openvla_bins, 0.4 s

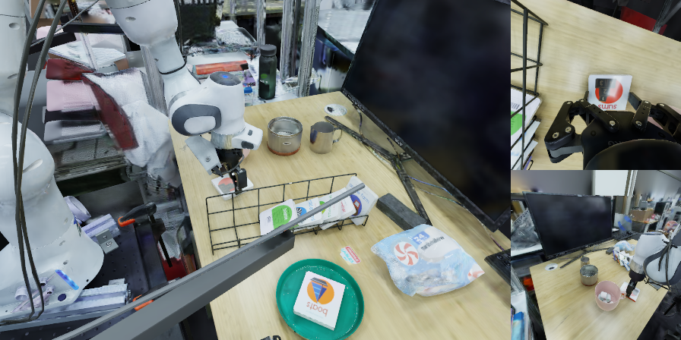R -73 41 944, -3 72 69, -52 -60 61, 88. Camera 667, 0 -75 -66

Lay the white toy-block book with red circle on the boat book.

128 128 128 128 128 128 255
